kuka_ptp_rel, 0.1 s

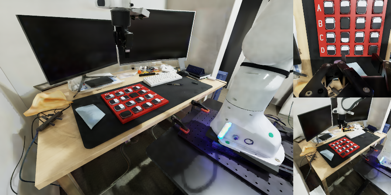R joints -4 -9 22 -131 2 125 -66, 473 160 264, 2 -1 -100, -99 14 -2, 56. Camera -3 475 368, 61 -60 -52, -70 -72 1

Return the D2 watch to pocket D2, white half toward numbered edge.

PTP_REL {A1 0.00, A2 -0.11, A3 -0.01, A4 -0.10, A5 0.03, A6 0.13, A7 0.01}
GRIP(56.3)
